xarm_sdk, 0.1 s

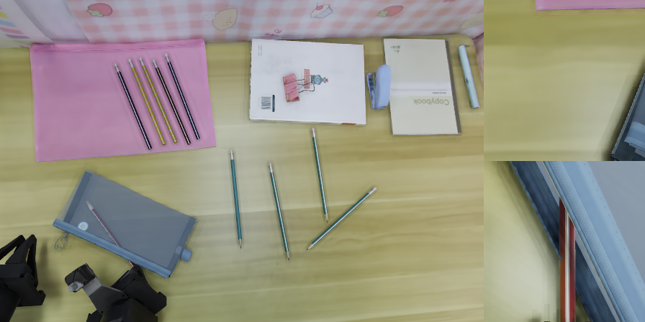R 319 111 21, 50 12 -86, 55 -81 21, 14. L 386 268 68, 76 -1 -65, -2 -100 0, 14. Camera 403 -47 624, 17 -7 -98, -6 -100 6
right.set_servo_cartesian([319.0, 110.7, 20.8, 166.5, -27.7, 40.5])
right.set_gripper_position(120)
left.set_servo_cartesian([385.7, 267.8, 68.5, -179.6, -49.2, -1.5])
left.set_gripper_position(123)

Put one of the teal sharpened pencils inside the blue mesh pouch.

right.set_servo_cartesian([318.9, 108.6, 28.4, 166.6, -27.4, 40.3])
right.set_gripper_position(112)
left.set_servo_cartesian([385.6, 267.7, 68.4, -179.6, -49.2, -1.5])
left.set_gripper_position(121)
